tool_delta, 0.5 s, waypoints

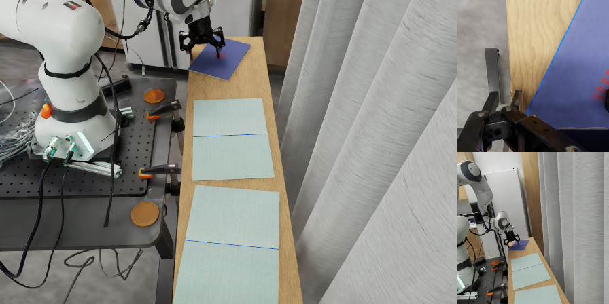R -80 723 978, 9 100 0, 100 -9 2, 87. Camera 748, 0 79 62, 100 0 0

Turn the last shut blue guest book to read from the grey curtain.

R464521501500502482499
